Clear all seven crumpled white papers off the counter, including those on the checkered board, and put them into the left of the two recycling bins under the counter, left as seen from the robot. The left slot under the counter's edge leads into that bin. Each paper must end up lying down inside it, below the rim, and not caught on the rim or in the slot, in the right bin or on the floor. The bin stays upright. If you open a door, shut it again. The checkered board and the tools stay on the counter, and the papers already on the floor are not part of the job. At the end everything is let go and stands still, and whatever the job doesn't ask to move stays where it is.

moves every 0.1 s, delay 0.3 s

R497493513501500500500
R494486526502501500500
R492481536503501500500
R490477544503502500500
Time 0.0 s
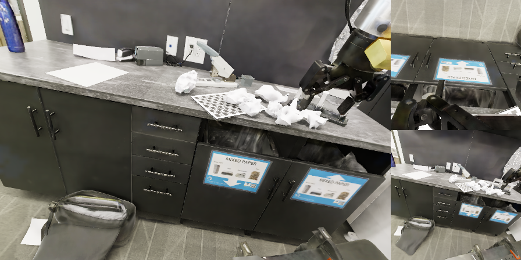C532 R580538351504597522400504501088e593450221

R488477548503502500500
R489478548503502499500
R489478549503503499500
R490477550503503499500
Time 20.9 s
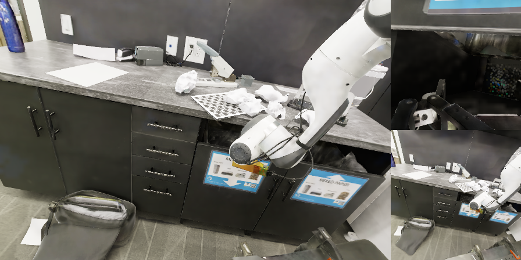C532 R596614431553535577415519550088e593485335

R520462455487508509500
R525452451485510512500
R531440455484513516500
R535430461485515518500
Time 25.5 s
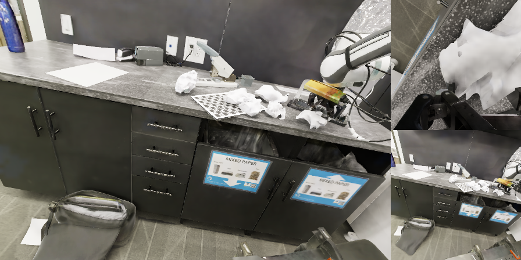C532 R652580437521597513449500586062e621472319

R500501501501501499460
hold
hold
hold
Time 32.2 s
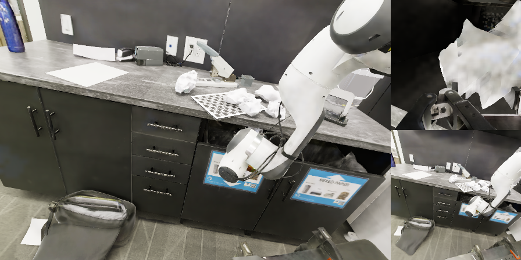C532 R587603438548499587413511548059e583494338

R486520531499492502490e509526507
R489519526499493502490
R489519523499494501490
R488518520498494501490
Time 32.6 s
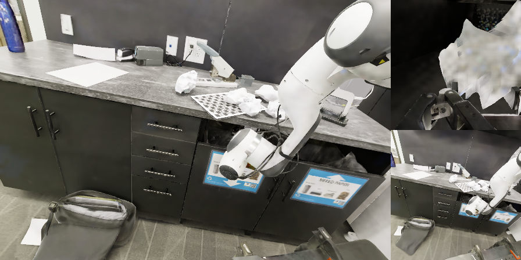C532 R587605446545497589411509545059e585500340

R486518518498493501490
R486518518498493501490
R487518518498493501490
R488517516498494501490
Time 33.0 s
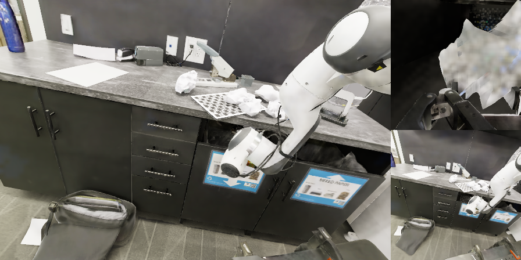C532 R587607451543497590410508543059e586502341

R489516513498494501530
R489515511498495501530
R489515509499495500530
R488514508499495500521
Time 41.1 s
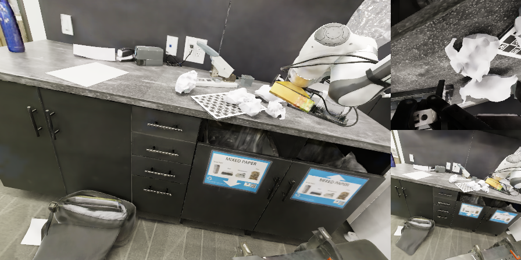C532 R604564434524573563416483552088e607454304

R508533531
R507532531
R506528529
R506525526
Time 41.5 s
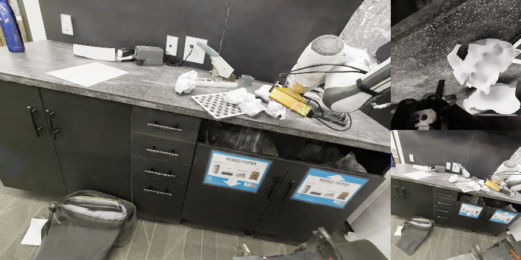C532 R607572440522576562417482552088e612460311

R504519520501499497460
R504513515501499497460
R503508511501500497460
R503506509501500497460
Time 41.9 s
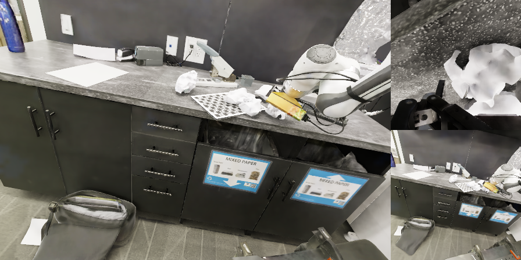C532 R608579446521576561416481552086e615466317

R504507506500500497460
R505509504500500497460
R505510503500501497460
R504510501499501499463
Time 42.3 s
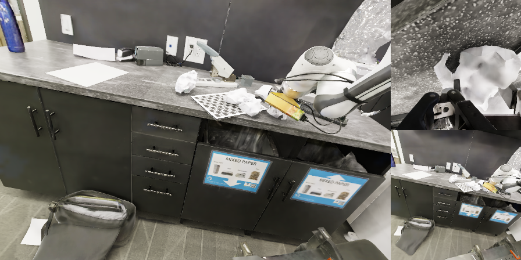C532 R608579448520576562416481551049e615468318

R503509501500502500464
R502507501500502500465
R502505500500501501465
R502504500
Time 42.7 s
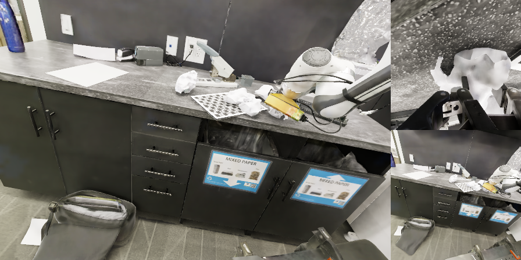C532 R609580449522575562415483550036e615469319

R501504499
R501504499
R501504499
R501495496
R500486493
R500466486
R499446479
R498448479
R495458479
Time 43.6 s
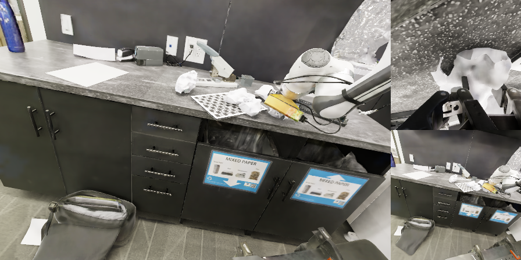C532 R609580449522575562415483550036e615469319

R493474480
R492486482
R492490485
R493489487
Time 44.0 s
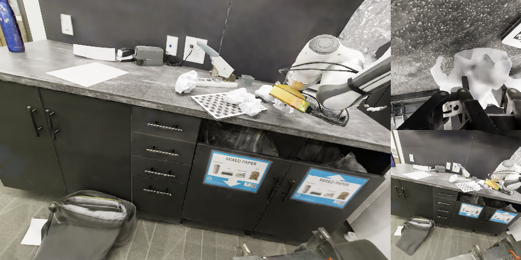C532 R611570448524574563416483552036e614464315

R494488490
R496490492
R498494495
R499498498
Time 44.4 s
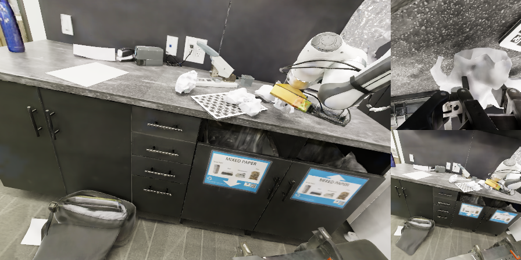C532 R609569446522575562416483551035e613462313

hold
R500502502
R500502503
R500502503
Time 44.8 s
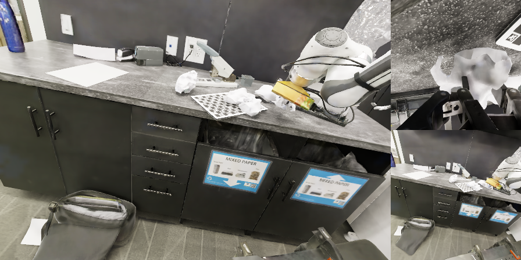C532 R609566443522575562416483551035e612459310

R500501503
R500501503
R500501503
R500501503
R500501503
R496503489500502499490
R491505475501504497490
R487506461501506496490
R490502463502506495490
R492497458502507493490
R494494454503508492490
R493495449504508491490
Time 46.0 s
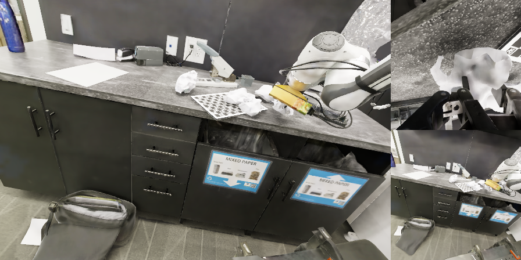C532 R606570438522576561416483552035e611458309

R496494457504507492490
R496495457504506491490
R497496456505506491490
R495499452506506491490
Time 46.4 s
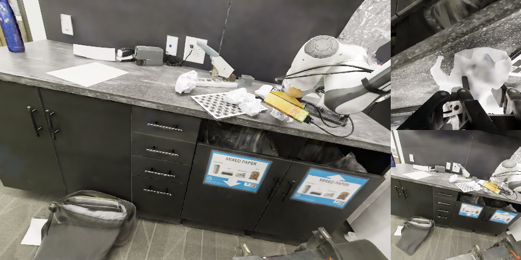C532 R601572427528575560418486556035e606454305

R497496461506505492490
R496499462506505491490
R496501462507504491490
R494506459507504490490
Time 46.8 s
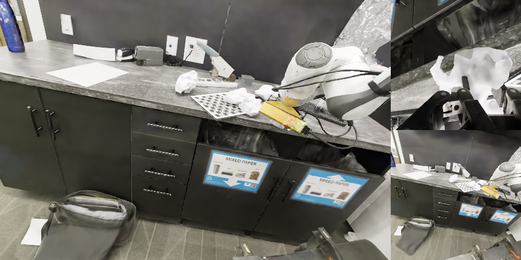C532 R598575416534573559420490559035e601450300

R496503468507503492490
R495508473507501491490
R495514479508500491490
R494522479508499490490
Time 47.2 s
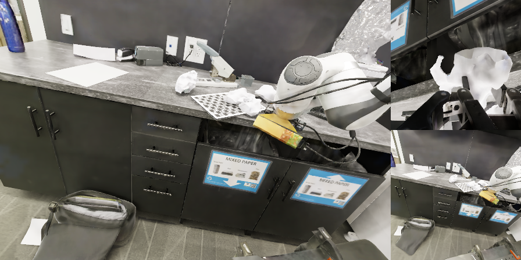C532 R596580404541570559421494562035e597448298

R494519486507499493490
R492526497506498494490
R493530507507497493490
R492538513507496493490
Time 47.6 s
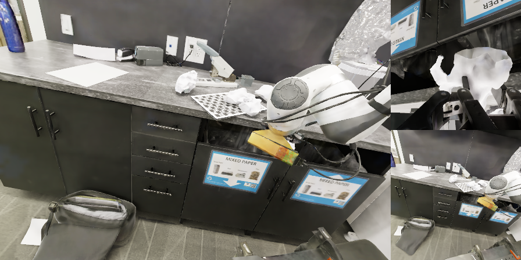C532 R594586396547565560421500562035e596449299

R492531514506496495490
R492531526507496495490
R494528537508495494490
R494529545510494493490
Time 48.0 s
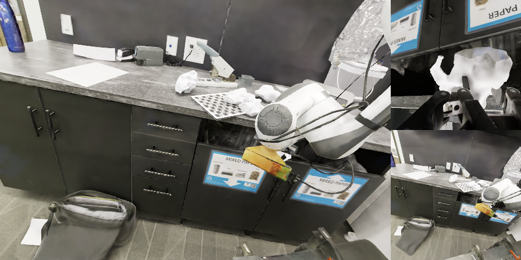C532 R593595394550560563420505560035e597454307

R494523538508495495490
R495521541509495495490
R495517547510495494490e506540532
R495515554511494493490e505543532
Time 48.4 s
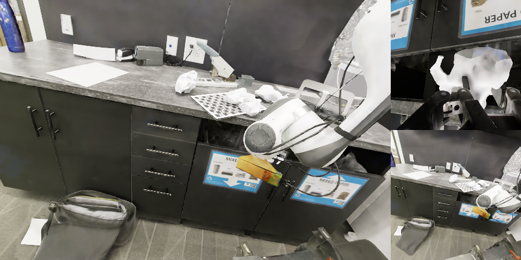C532 R591604400551554567418508556035e599463318

R496513545509495494490
R496513546508495494490
R496510550509495494490
R496508556510494493490
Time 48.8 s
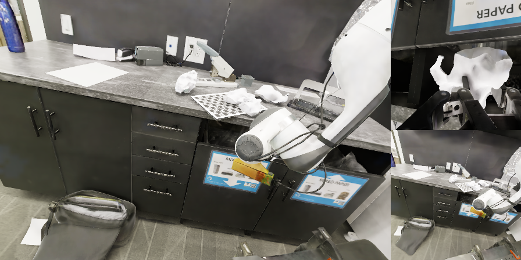C532 R591609411551547572416510554035e600473326

R495506546509495494490
R495506547509495494490e498535518
R494506550509494494490e498536517
R495505553510494494490
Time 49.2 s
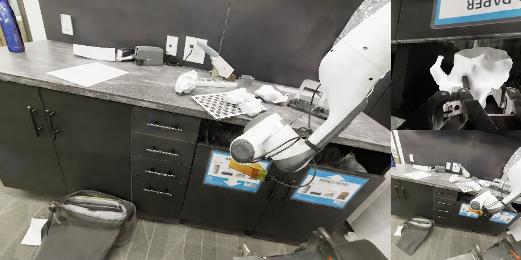C532 R591613422551541575415511552035e601482332

R496504544509495495490
R496504540508496495490
R494502537508496496490
R493500535508496496490
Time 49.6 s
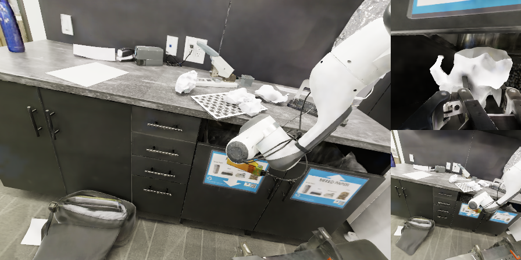C532 R591615434550535579414511550034e601490336

R493499533507496496490
R493499528507496496490
R493498524506496497490
R493498522506496497490
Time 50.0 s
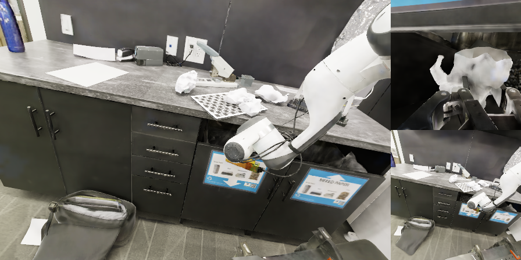C532 R591617442550531581414511550034e601496338

R493497520506496497490
R493496520505496497490
R493496520505495497490
R493496519505495497490
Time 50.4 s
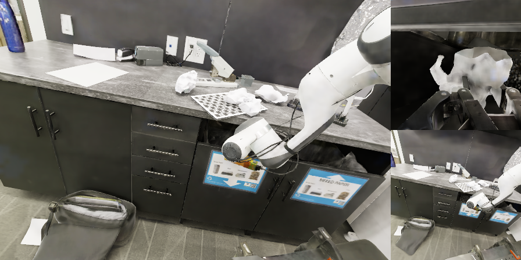C532 R591618446551529581414511550034e600500340

R493497516505495498540
R493497512504496498540
R492497510504496498540e489502502
R492496510504496498540
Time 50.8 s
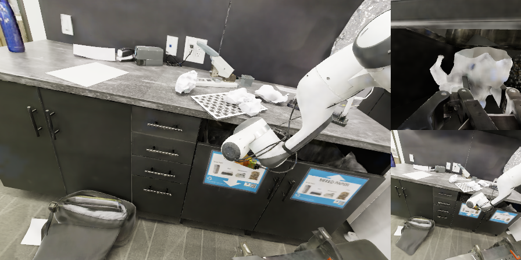C532 R591618449551527582414511550034e600502340

R492495509504496498535
R492495508503496499525
R495497505503498501516
R499499502502499501506
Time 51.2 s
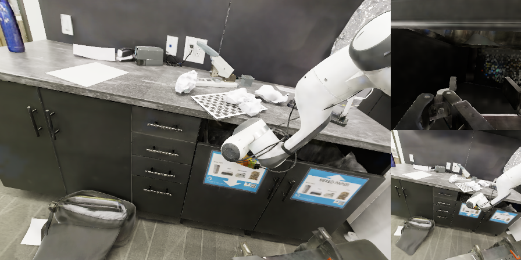C532 R591618450550526583414512549067e598503341

hold
hold
hold
hold
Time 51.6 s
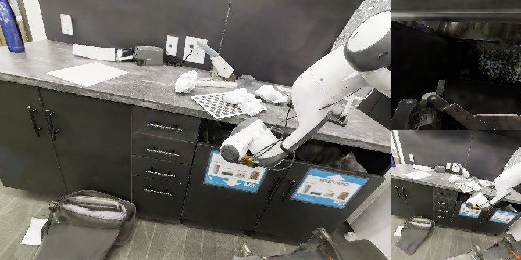C532 R589617452548523585412512547088e597503341

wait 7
R499499485496499499500
R499497470493498497500
R499494456490497495500
R501490458491497494500
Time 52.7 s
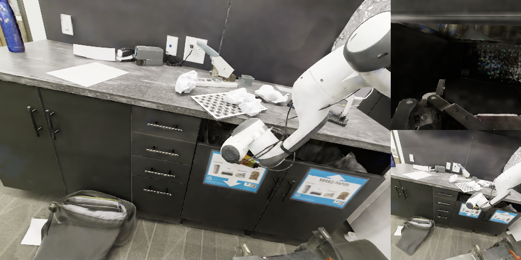C532 R589617452548523585412511547088e597503341

R505481454489497493500
R507475451488497492500
R508471447486497491500
R508473454488498492500e498448478
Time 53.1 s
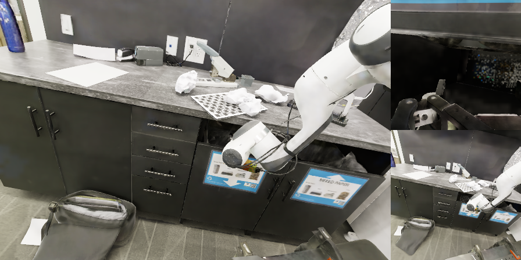C532 R587619444545527585411516542088e597498340

R508460450485496491500e498434467
R508447445481494489500
R511430446479492488500
R512439458484495490500
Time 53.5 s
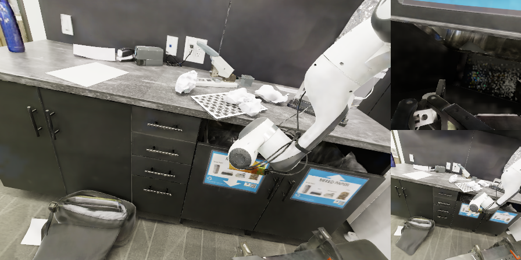C532 R587615433543533584410525536088e597487335

R514431461485494490500
R515428470484494489500
R516421477483492489500
R520414493484492488500
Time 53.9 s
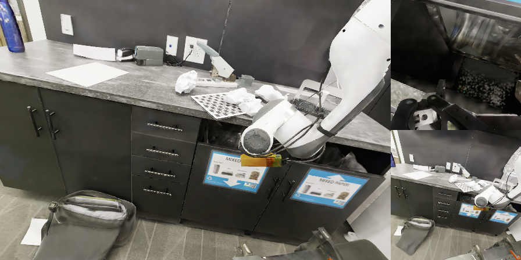C532 R587601423540544580410537524088e597469324

R523413505485491488500
R525423521486492489500
R526434535487492490500
R522454544489493491500
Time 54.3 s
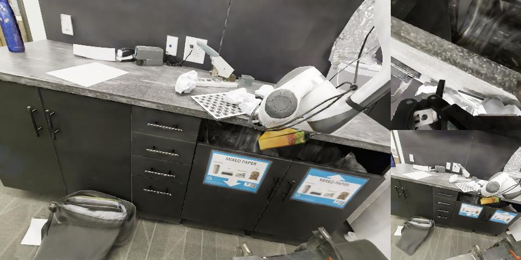C532 R591580421537554576413548509088e596455309

R518472547491494493500
R515485547492494494500
R510495538493496496500
R508501540494497497500
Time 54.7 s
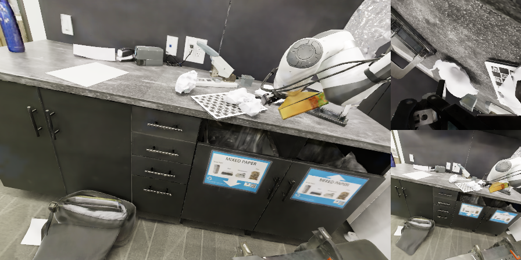C532 R598560431537558572418556497088e596450301

R507504544494497497500
R506504549494497497500
R505504543495498498500
R503506540496499498500
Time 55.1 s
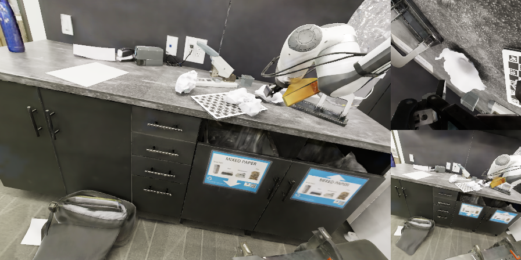C532 R600556442537560571421560491088e599453306

R500508536497499498500
R498508532497500498500
R498507528497501498500
R499506523497501498500
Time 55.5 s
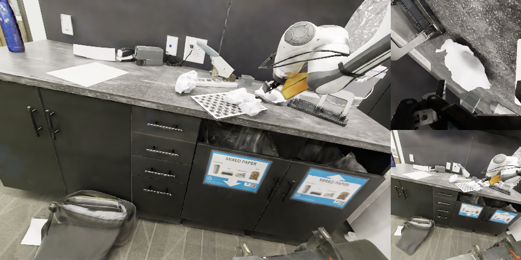C532 R602556453537561570422561487088e601458313

R500504520498502498500
R501503516498502498500
R501503515498502498500
R501503513497502498500
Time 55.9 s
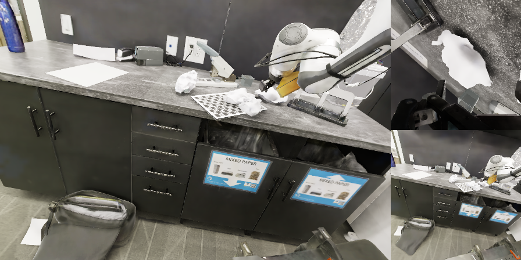C532 R601558460536562570423562485088e602463318

R501503513497502498500
R501503511497502498500
R501503508498502498500
R501503505498502498500
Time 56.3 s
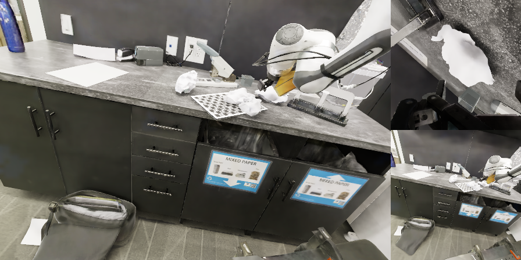C532 R601558464537562570423562485088e602466320

R501502503498502499500
R502501502498502499500
R502501501498502498500
R501501501
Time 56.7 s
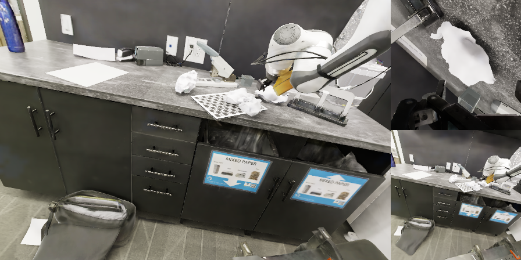C532 R600558465537562569423563485088e602467322

hold
hold
hold
hold
